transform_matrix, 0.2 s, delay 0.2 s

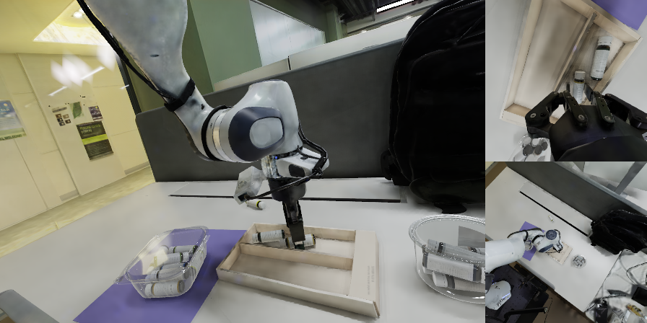R 585 -153 17, 0 0 -100, 91 41 0, 36. Camera 154 -334 341, 82 52 -24, 48 -85 -22
matrix: -0.413 0.911 0.000 0.585 0.911 0.413 0.001 -0.153 0.001 0.000 -1.000 0.017; gripper: 0.036

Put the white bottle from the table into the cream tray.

matrix: -0.268 0.963 -0.008 0.605 0.963 0.268 0.004 -0.131 0.006 -0.007 -1.000 0.060; gripper: 0.048
